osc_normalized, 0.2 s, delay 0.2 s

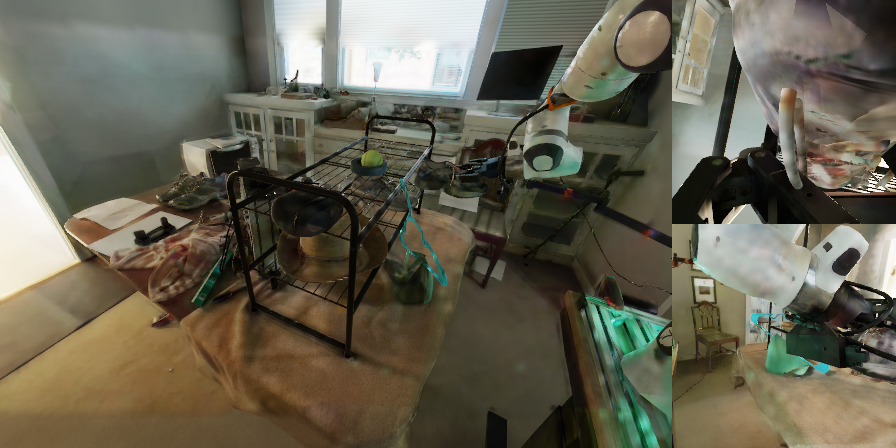R 507 -485 256, 93 -13 -34, 7 98 -19, 68. Camera 403 548 591, 43 -74 -52, -85 -52 2

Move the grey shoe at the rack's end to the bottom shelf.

[0.158, 0.012, -0.013, 0.002, -0.001, 0.003, 0.35]
